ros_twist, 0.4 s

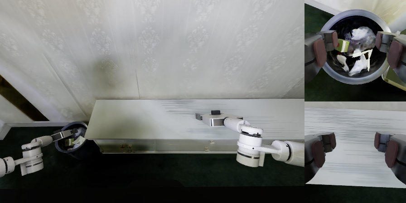R 585 -340 98, 64 -1 -77, 0 -100 0, 101. L 570 658 -107, 54 20 -82, 35 -94 1, 101. Base. Camera 62 -3 901, 63 1 -78, -1 -100 -2

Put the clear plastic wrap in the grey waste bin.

right_twist: {linear: {x: 0.000, y: 0.000, z: 0.000}, angular: {x: 0.00, y: 0.00, z: 0.00}}
right_gripper: {position: 0.101}
left_twist: {linear: {x: -0.002, y: 0.000, z: 0.009}, angular: {x: 0.00, y: 0.00, z: -0.01}}
left_gripper: {position: 0.101}
cmd_vel: {linear: {x: 0.000, y: 0.000}, angular: {z: 0.000}}
